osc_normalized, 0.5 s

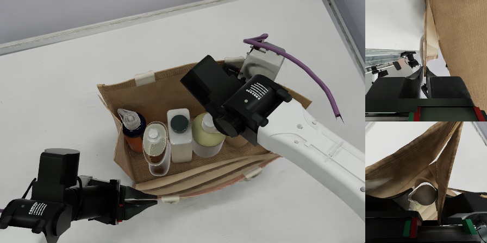R 394 -174 159, 49 -43 -76, -65 -76 1, 62. L 263 53 130, 0 -73 -69, 92 -27 29, 5. Camera 163 4 818, 33 -8 -94, -25 -97 -1

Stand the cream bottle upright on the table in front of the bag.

[-0.010, -0.002, 0.193, -0.007, -0.010, 0.007, 0.52, 0.000, 0.000, 0.000, 0.000, 0.000, 0.000, 0.99]
